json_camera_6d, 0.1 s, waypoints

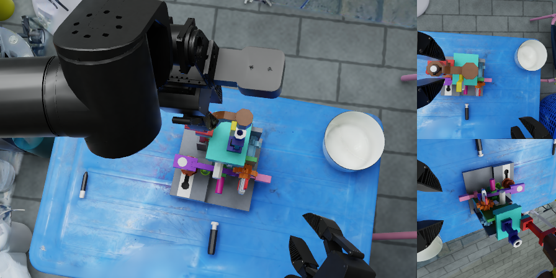R 152 145 885, -26 -47 84, 44 -84 -33, 38. L 2 -42 798, 23 24 94, -18 96 -20, 24. Camera 1089, 0 -21 -98
{"right": {"position": [0.152, 0.145, 0.885], "rotation": [-0.860, -0.281, -0.426, 0.438, -0.835, -0.333], "gripper": 0.038}, "left": {"position": [0.002, -0.042, 0.798], "rotation": [0.956, 0.119, -0.268, -0.176, 0.964, -0.201], "gripper": 0.024}}

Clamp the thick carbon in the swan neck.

{"right": {"position": [0.091, 0.163, 0.924], "rotation": [-0.516, -0.824, -0.232, 0.843, -0.537, 0.031], "gripper": 0.039}, "left": {"position": [0.002, -0.042, 0.798], "rotation": [0.954, 0.120, -0.275, -0.179, 0.963, -0.201], "gripper": 0.025}}
